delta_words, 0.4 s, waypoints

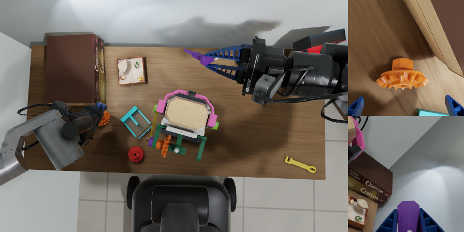R 63 521 156, -96 18 20, 1 -71 71, 21. L -276 790 37, -3 98 19, 46 -16 87, 77. Camera 858, -4 100 6, 100 4 0

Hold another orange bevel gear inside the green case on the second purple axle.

R right 0 tipaway 0 close 14 L left 2 down 39 away 6 tipaway 0 open 1
